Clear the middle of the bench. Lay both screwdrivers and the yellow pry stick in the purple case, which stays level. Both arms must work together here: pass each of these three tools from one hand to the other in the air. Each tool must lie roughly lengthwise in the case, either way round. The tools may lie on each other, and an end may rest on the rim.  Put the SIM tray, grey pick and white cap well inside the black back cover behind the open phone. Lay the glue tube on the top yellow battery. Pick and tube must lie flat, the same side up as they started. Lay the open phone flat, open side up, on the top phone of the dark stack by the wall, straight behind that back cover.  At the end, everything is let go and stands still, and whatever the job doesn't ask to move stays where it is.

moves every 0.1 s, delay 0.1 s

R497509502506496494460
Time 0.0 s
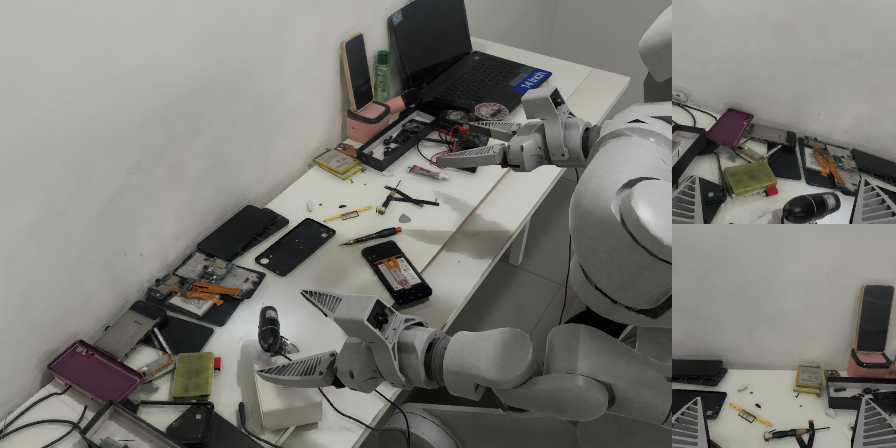C539 R553680528422535552555499583119e678641423 L480686418422538550542473586119e624640341

R495518503513491489460
R491528504519486483460
R487532505524483479460
R486535505525482477460
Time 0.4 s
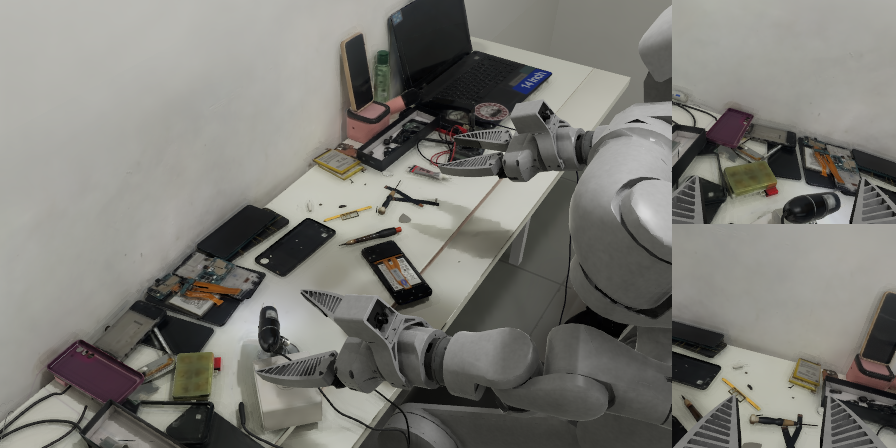C539 R551690531422540549537466586044e683646435 L480686418422538550542473586119e624640341

R485536504525481477460
R485536505525481477472
R486536506525481477490
R487535506526481477500
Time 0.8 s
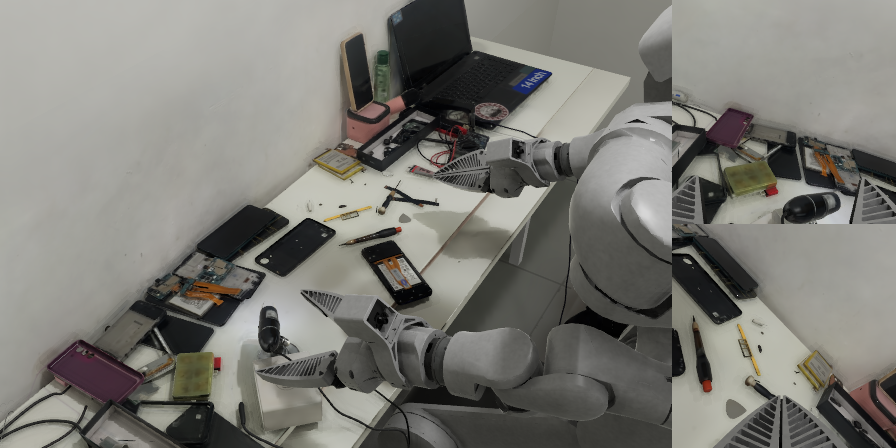C539 R546705533425548545499431573000e687651460 L480686418422538550542473586119e624640341

R487535507526481477500
R488531508524484480500
R488525510521486482500
R491517510516489487500
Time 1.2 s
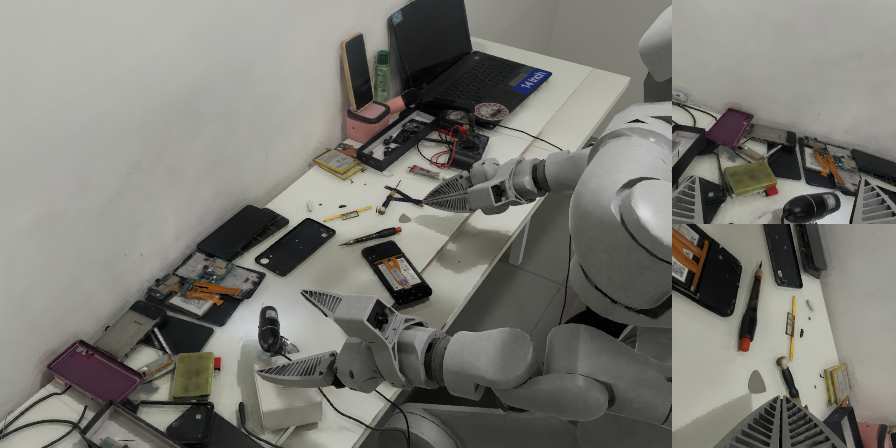C539 R542719533430556544462418543000e685653482 L480686418422538550542473586119e624640341

R492509511513492491500
R496505506507496495500
R497500505
R499499503
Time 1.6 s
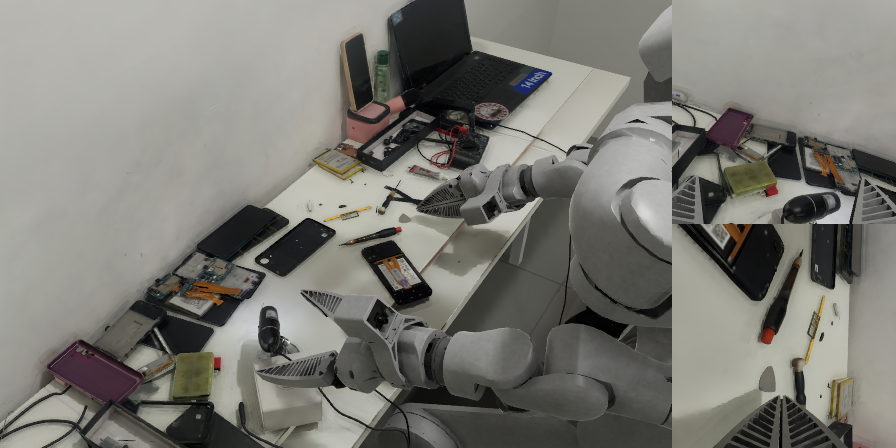C539 R540721535431556546453417531000e681654491 L480686418422538550542473586119e624640341

hold
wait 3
R487505507
R475511512
R474511512
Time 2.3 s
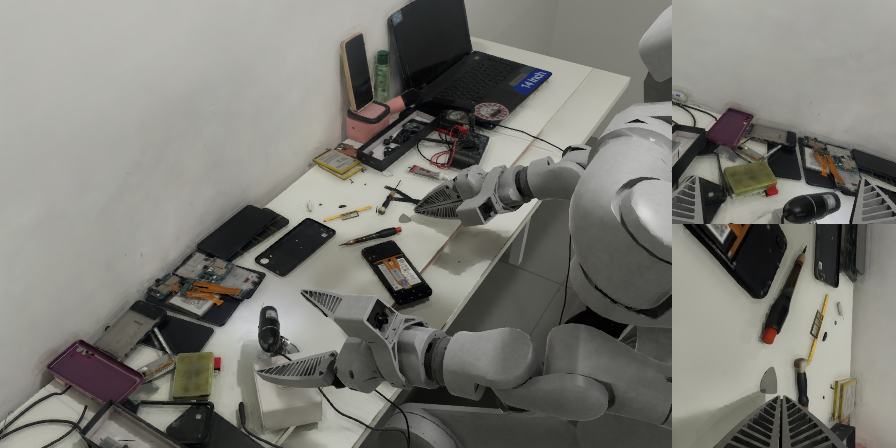C539 R537725537432557546452418531000e678657492 L480686418422538550542473586119e624640341

R480511508
R490511503
R495508501
R498507498
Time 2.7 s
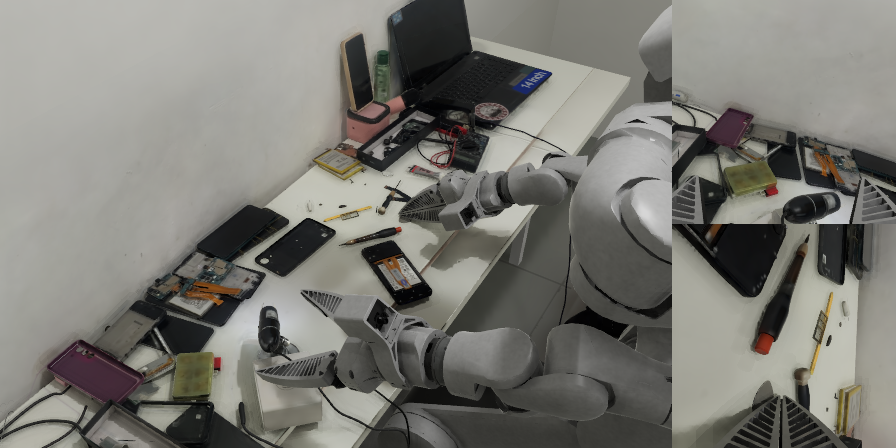C539 R532729540432556546453417530000e673662492 L480686418422538550542473586119e624640341

R498506496
R498504496
R499503497
R500503496
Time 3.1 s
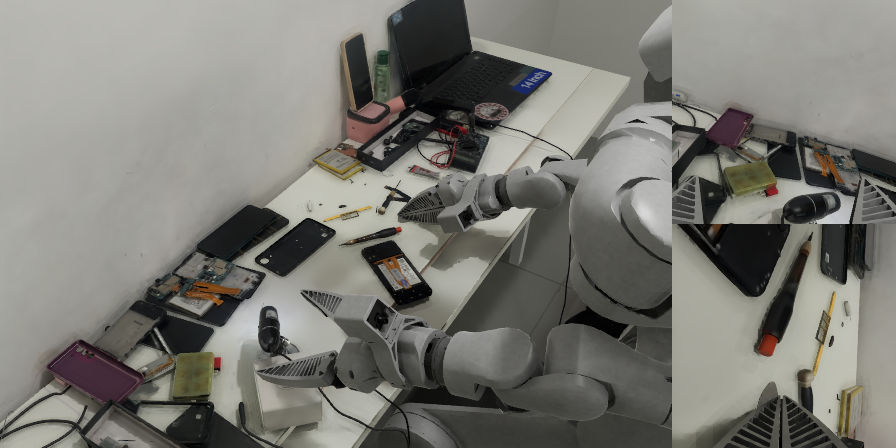C539 R532730540431556547453417530000e673663491 L480686418422538550542473586119e624640341

R500503496
R500503496
R500503496
R500503497
R500503497
R505503494
R509503491
R515503487
R519503485
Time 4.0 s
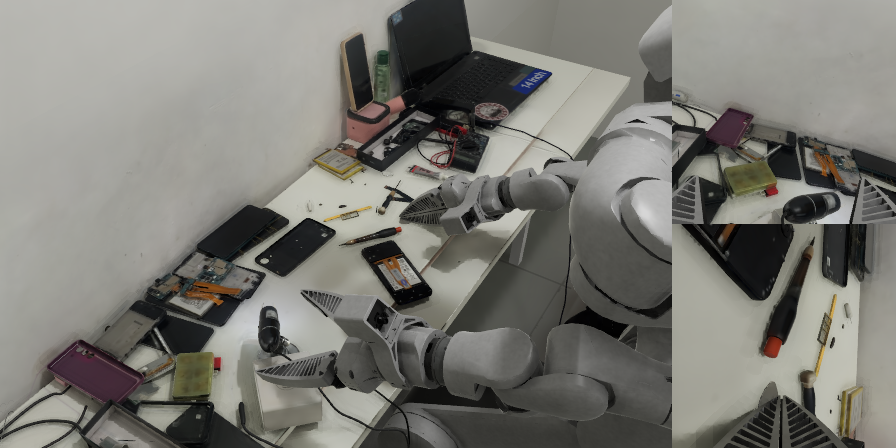C539 R534730538431555546454417530000e675661490 L480686418422538550542473586119e624640341

R522503485
R522503485
R522503485
R522503486
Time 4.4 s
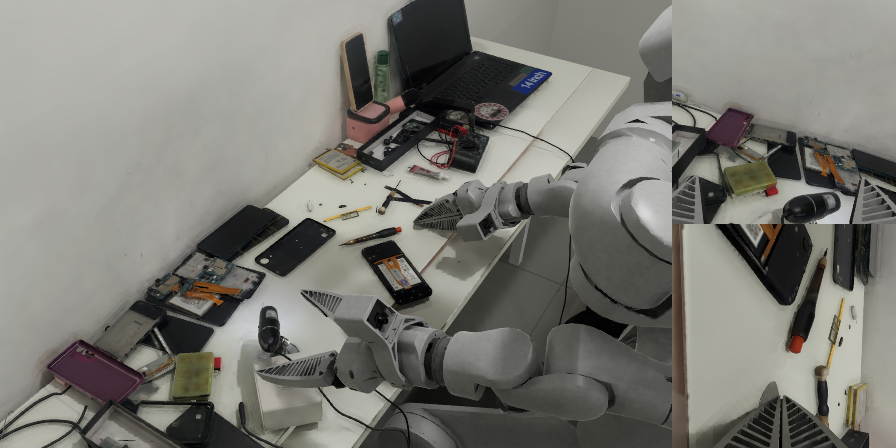C539 R541730533431555546454417530000e681656487 L480686418422538550542473586119e624640341

R522503486
R522503485
R520503486
R518503488
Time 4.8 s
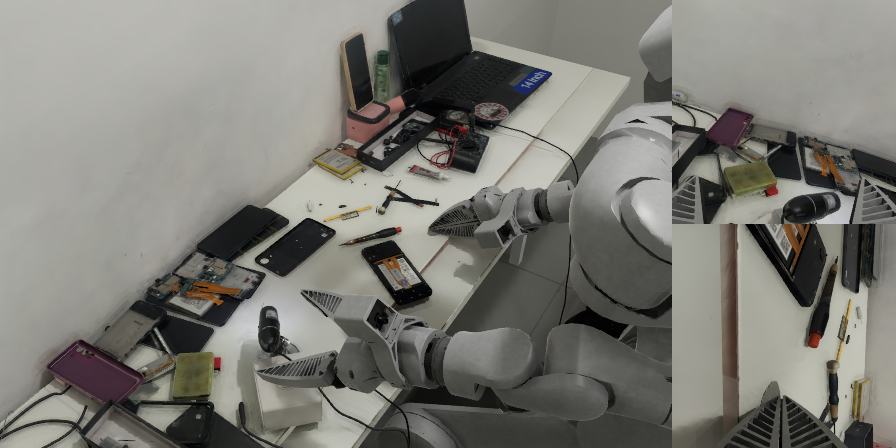C539 R548730528431555546454417530000e686651485 L480686418422538550542473586119e624640341

R514503491
R511503492
R507503495
R504503497
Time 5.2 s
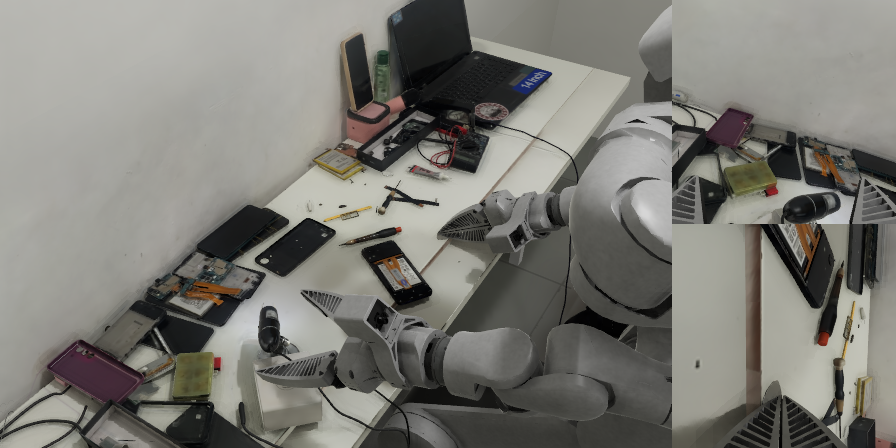C539 R552730526431555546453417530000e688649483 L480686418422538550542473586119e624640341

R503503498
R503503498
R503503498
R503503498
R503503498
R503503498
R505503497
R507503496
R507503495
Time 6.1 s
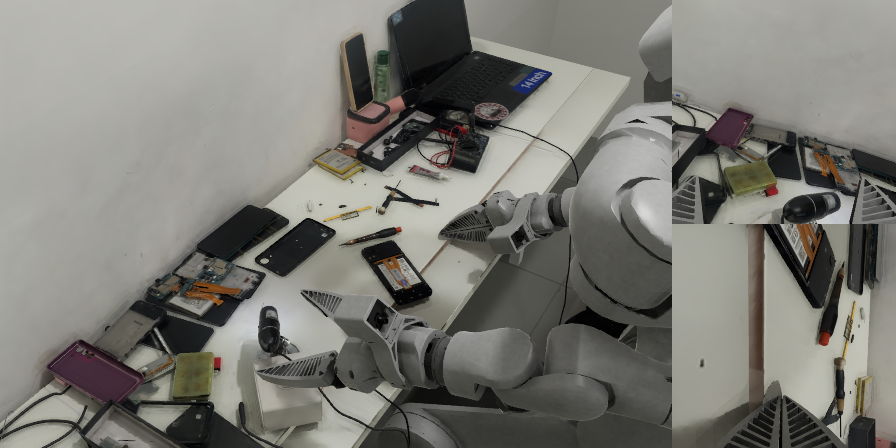C539 R552730526431555546454417530000e689648483 L480686418422538550542473586119e624640341

R506503495
R505503496
R505503497
R504503498
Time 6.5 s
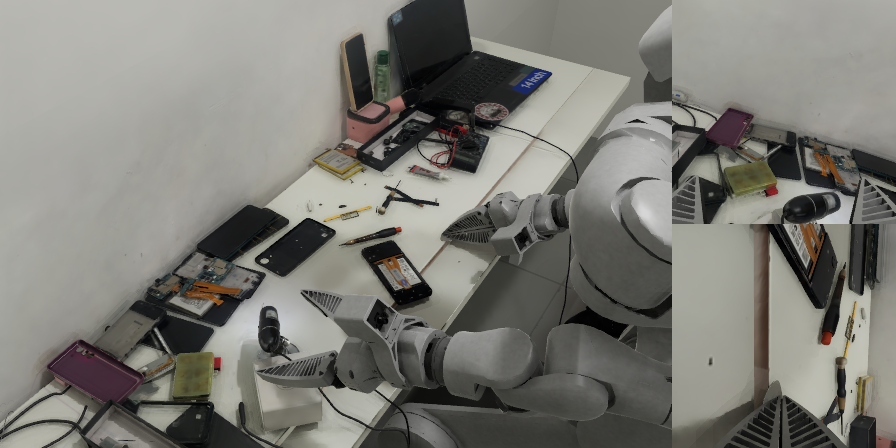C539 R553730525431555546454417530000e689647483 L480686418422538550542473586119e624640341

R503503498
R503499498
R503495498
R502489498
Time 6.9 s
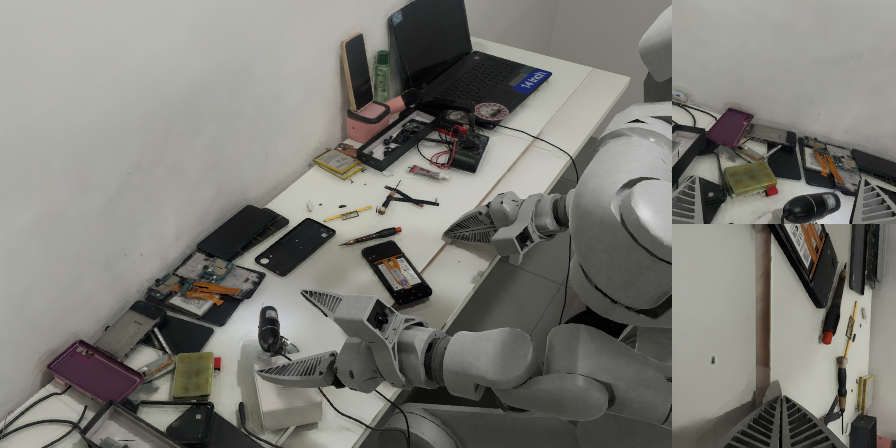C539 R554729525431556546453417531000e690646482 L480686418422538550542473586119e624640341

R501486499
R507489491504500507516
R514494483509500514516
R516510482506501510513
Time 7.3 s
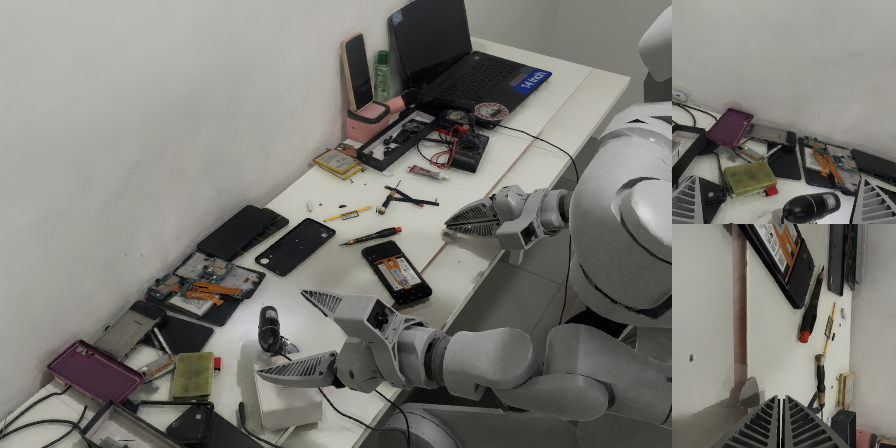C539 R556724522426545549462411525012e692645480 L480686418422538550542473586119e624640341

R511517490503501505500
R503512498
R499509500
R498504499
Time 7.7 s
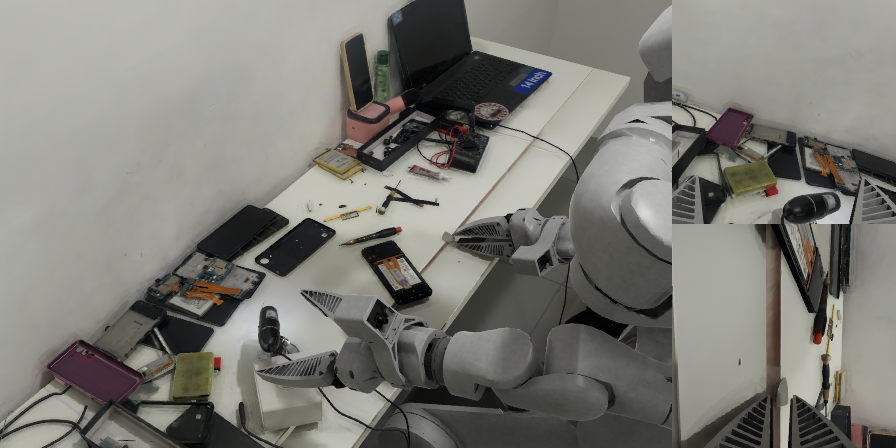C539 R559729520424541551466409522014e693645473 L480686418422538550542473586119e624640341

R498501499
hold
hold
hold
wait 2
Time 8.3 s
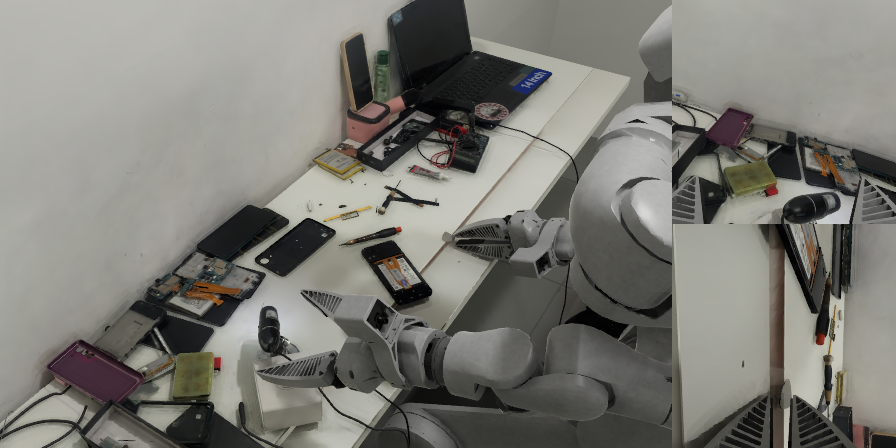C539 R558730520424541551466409522014e692646472 L480686418422538550542473586119e624640341

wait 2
R497501501
R494501502
R493501504
R493500504
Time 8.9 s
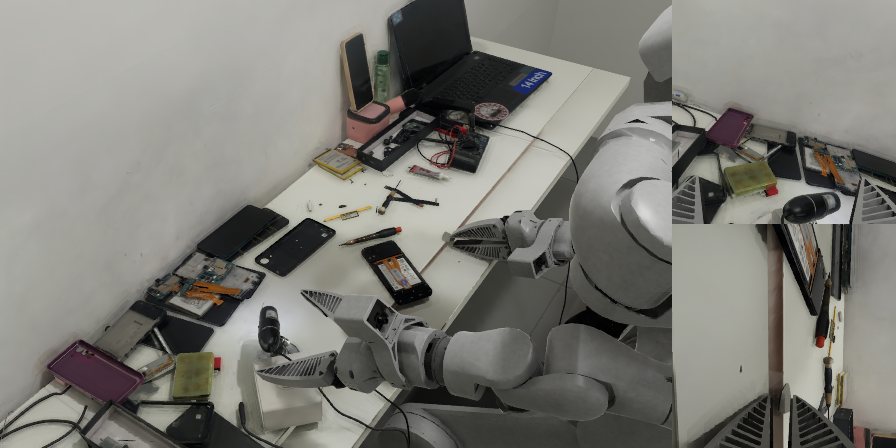C539 R556730521424541551466409523014e691647472 L480686418422538550542473586119e624640341

R495500503
R497499502
R499499501500500500486
R500499501500500500486
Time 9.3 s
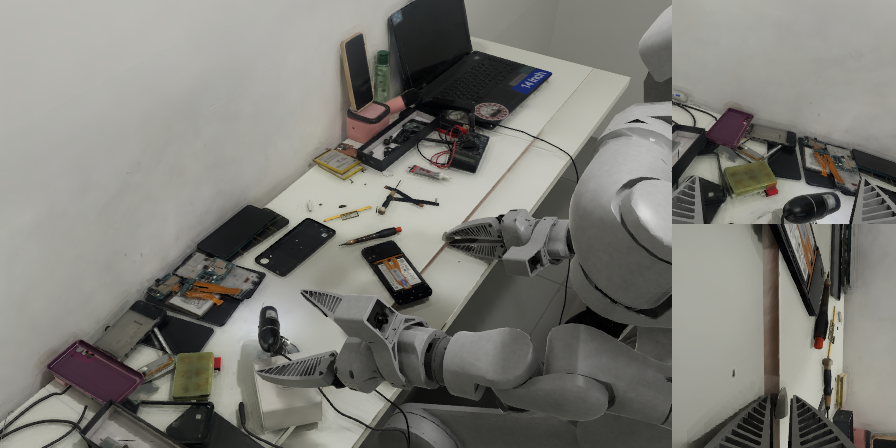C539 R555730521424541551466409523003e691648473 L480686418422538550542473586119e624640341

hold
hold
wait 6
R500495501
R500490501
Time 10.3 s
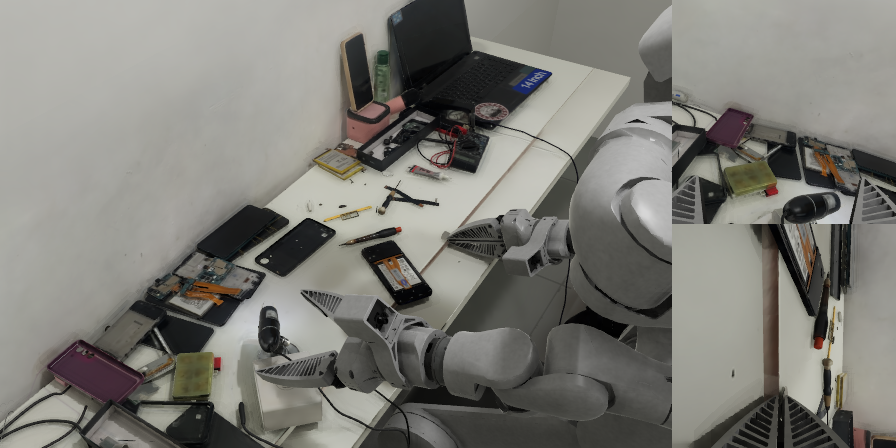C539 R555730521424541551466409523001e691648473 L480686418422538550542473586119e624640341

R500478501
R502472501
R502482500
R503495499
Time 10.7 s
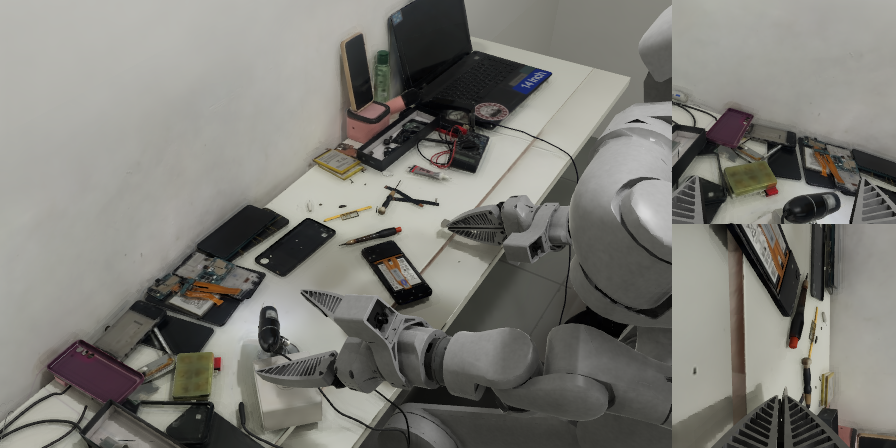C539 R554721521424540551467409523001e692645474 L480686418422538550542473586119e624640341

R502500500
R502499501
hold
hold
hold
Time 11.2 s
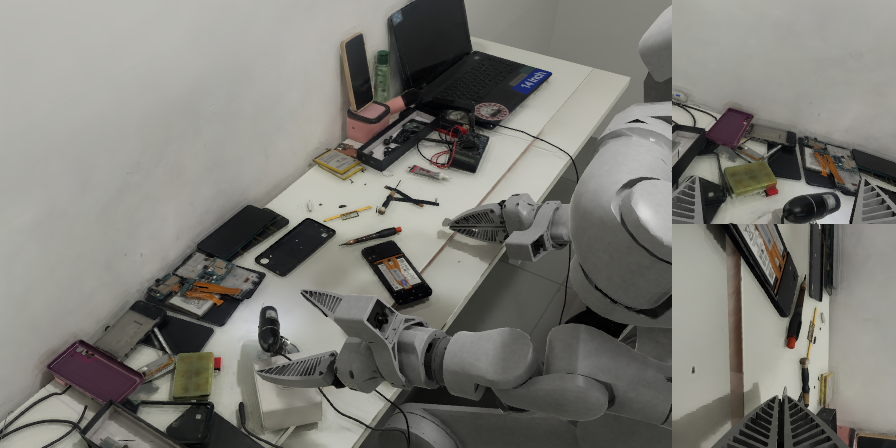C539 R555721521424541551467409523001e692645475 L480686418422538550542473586119e624640341

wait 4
R484500497499498498499
R469499495498496497499
R448493494498494497499
R436492492499492496499
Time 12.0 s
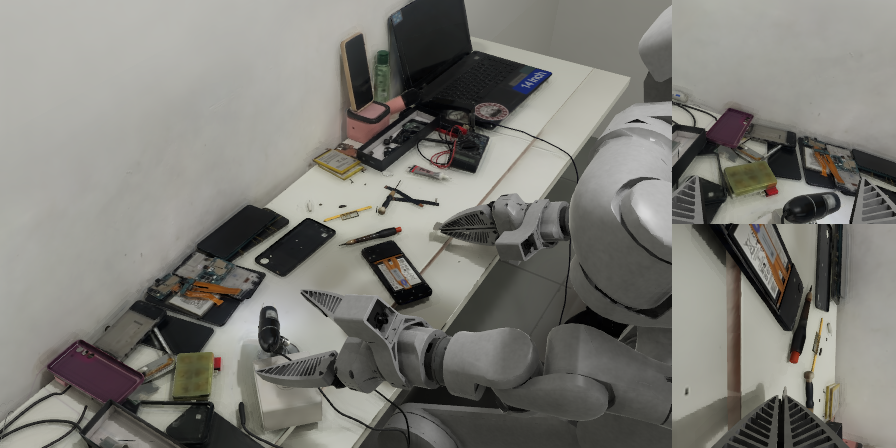C539 R546723518424547545460412524001e687651478 L480686418422538550542473586119e624640341

R429488495499492497499
R427487495499492497499
R427488494499492497499
R427488494498492497499
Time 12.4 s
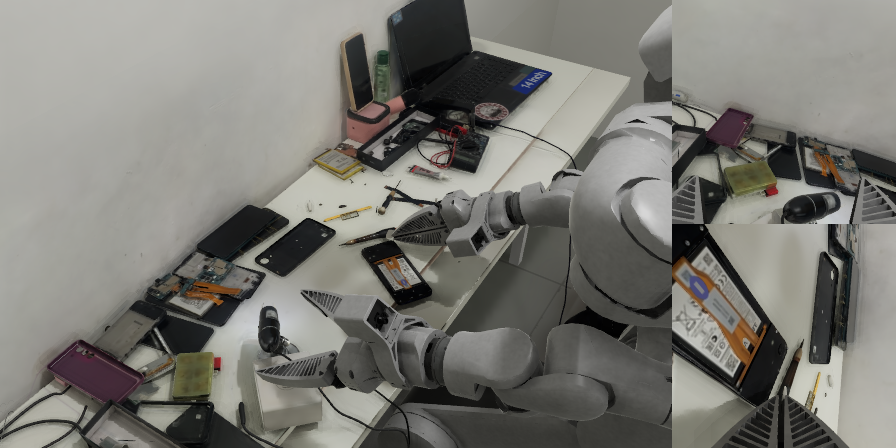C539 R521722514424555535450416522001e669666485 L480686418422538550542473586119e624640341

R427487493498492497499
R427487492498491497499
R427487492499491497499
R427488491499492496499
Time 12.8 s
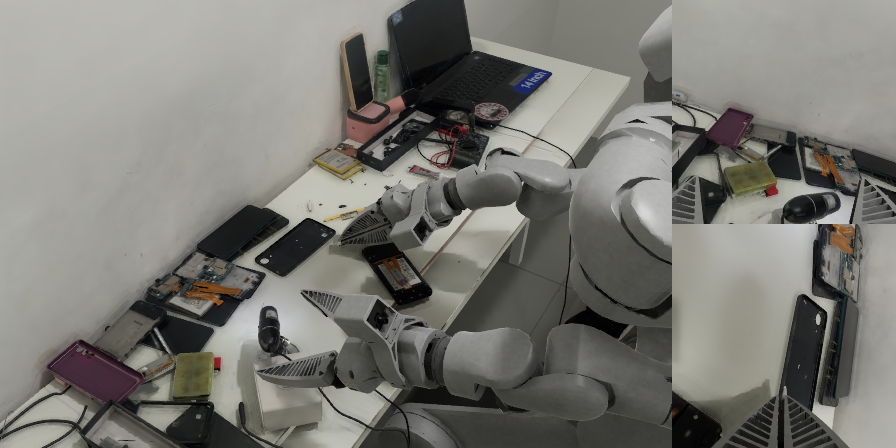C539 R495721510425561525441421518001e645677490 L480686418422538550542473586119e624640341

R438497493498493497499
R448505495499495499499
R469512497500497499499
R482512497
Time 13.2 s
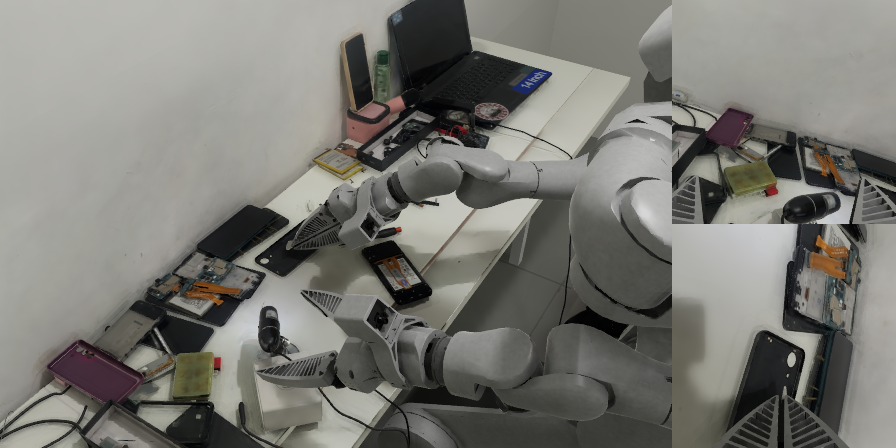C539 R476724508426565519437424516001e626681492 L480686418422538550542473586119e624640341

R491509498
R495507497
R497503497499499501514
R497501496499499501511
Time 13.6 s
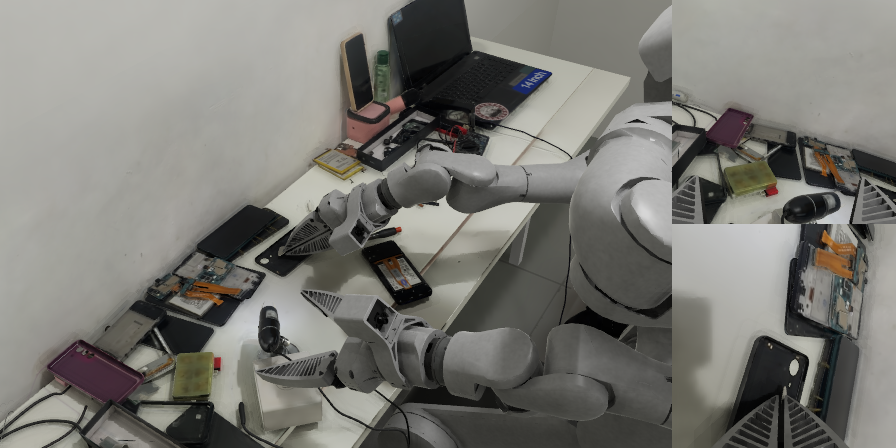C539 R474726508426564518437424516002e624681491 L480686418422538550542473586119e624640341

R505500496500499500509
R511500495
R512491496
R509483498
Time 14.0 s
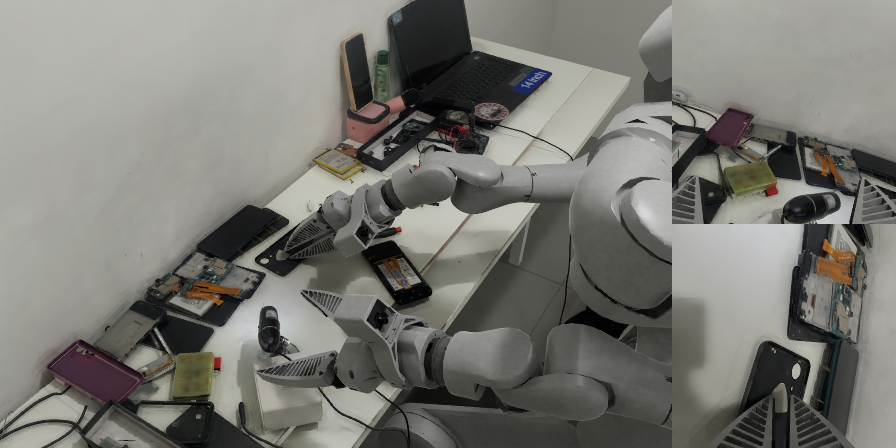C539 R477725507426565518437424515010e626681491 L480686418422538550542473586119e624640341

R504487499
R501495499
hold
hold
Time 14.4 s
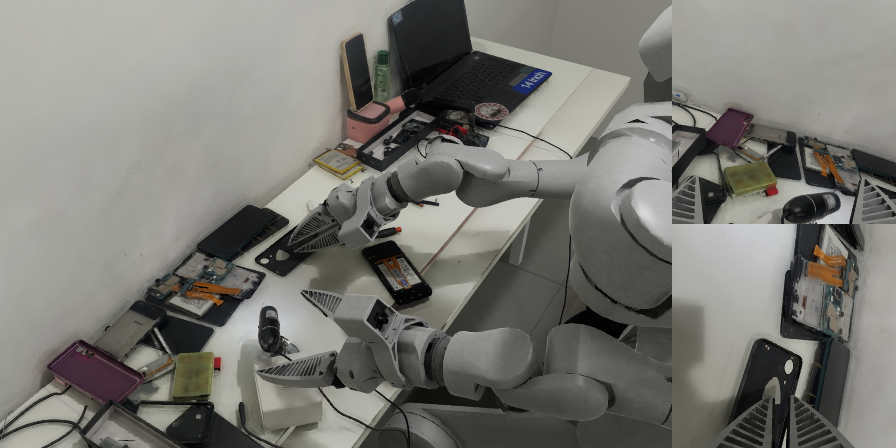C539 R478722507426564518437424515010e626680492 L480686418422538550542473586119e624640341

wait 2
R500495500
R501490501500500499500
R503489505498498492540
R505488509497495485540
R503486511498493483523
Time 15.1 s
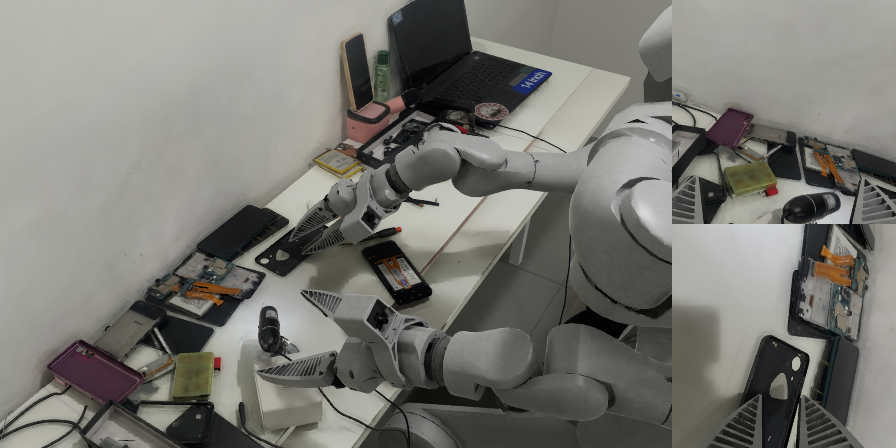C539 R482720507434574513428433516046e621678498 L480686418422538550542473586119e624640341

R502488513499494483505
R502490514498494483500e461456566
R502489517498494484500
R500480537502497485500
